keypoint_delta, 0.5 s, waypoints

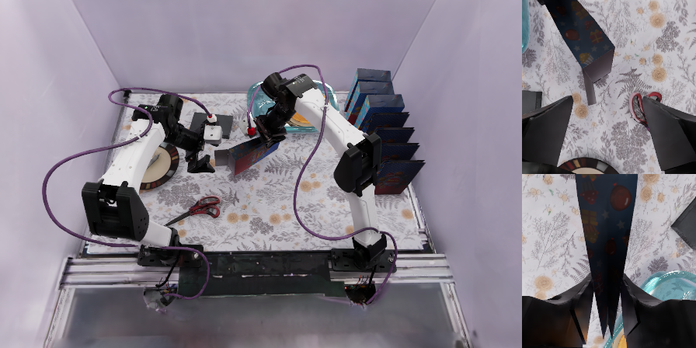R 22 759 549, -52 84 -15, -51 -17 84, 29. L -130 736 476, 78 63 3, -4 10 -99, 88. Camera 942, 1 87 49, 100 -1 0

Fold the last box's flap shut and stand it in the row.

R500500500485495525515505475 L523510461502504515496498505
